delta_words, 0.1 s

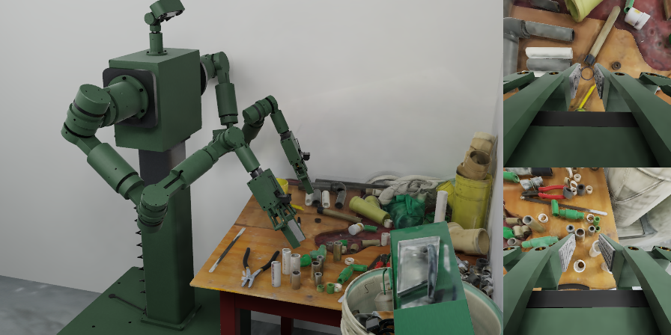R 130 749 1454, 52 81 -26, -39 -4 -92, 39. L 210 782 1923, 41 91 -5, -10 0 -100, 22. Camera 871, 0 34 94, 100 0 0

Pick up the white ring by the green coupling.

R right 30 near 25 tipaway 3 ccw 5 tipleft 5 open 2 L left 33 down 1 away 52 ccw 12 close 6
